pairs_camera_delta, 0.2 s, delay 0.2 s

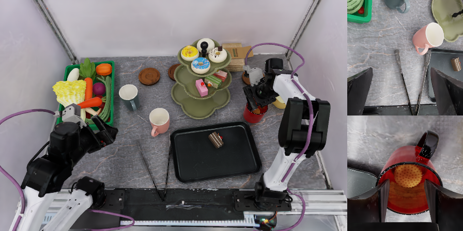R 350 -42 1006, -12 19 97, 90 -38 19, 52. L -235 62 797, 17 -46 87, 87 -35 -36, 85. Camera 940, -5 -50 -86

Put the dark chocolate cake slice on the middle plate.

R: position x=-2 y=-4 z=-23 rotation rx=+1.2 ry=+0.1 rz=-0.1 grip=-1 | L: position x=+54 y=-14 z=+14 rotation rx=+6.1 ry=+0.2 rz=+4.6 grip=-2
